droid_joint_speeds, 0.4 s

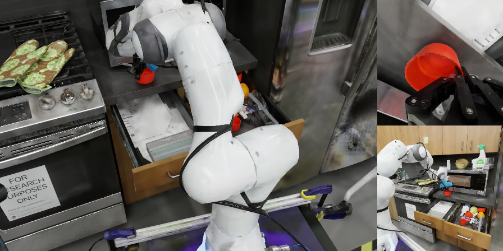R joints 11 48 -5 -85 19 148 -50, 776 99 41, 25 12 -96, -68 73 -8, 6. Camera -438 236 895, 70 -20 -68, -28 -96 0

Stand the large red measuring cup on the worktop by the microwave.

[0.00, 0.00, 0.00, -0.01, 0.00, 0.02, -0.01, 0.68]
